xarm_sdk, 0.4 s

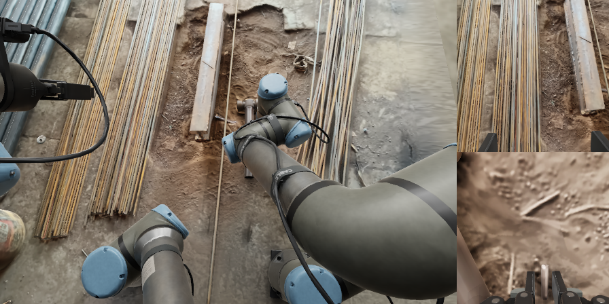R 458 -152 -1, -9 -9 -99, -30 -95 11, 20. L 374 303 419, 48 -2 -88, -1 -100 2, 88. Camera 137 -55 848, 29 5 -96, 8 -100 -2
right.set_servo_cartesian([457.7, -151.6, -0.6, 173.5, 3.4, -17.9])
right.set_gripper_position(192)
left.set_servo_cartesian([373.7, 303.4, 419.2, 178.8, -28.7, -0.2])
left.set_gripper_position(850)

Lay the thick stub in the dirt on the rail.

right.set_servo_cartesian([458.2, -151.4, -0.3, 173.5, 3.4, -17.9])
right.set_gripper_position(0)
